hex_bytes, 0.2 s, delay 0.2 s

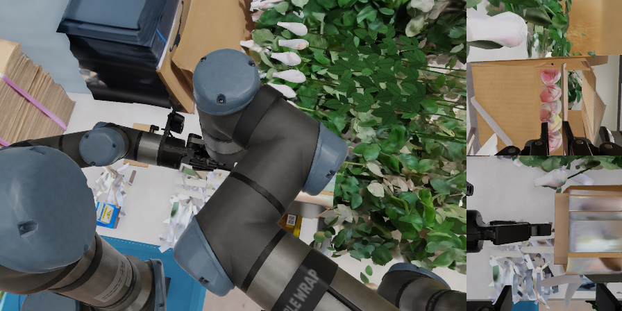R -9 632 201, 0 100 0, 99 0 -17, 82. L -12 785 246, 97 18 -17, 18 -98 -3, 17. Camera 899, 0 95 33, 100 0 0

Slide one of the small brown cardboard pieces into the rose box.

8008008008008008000F77FB820857800800800CE8
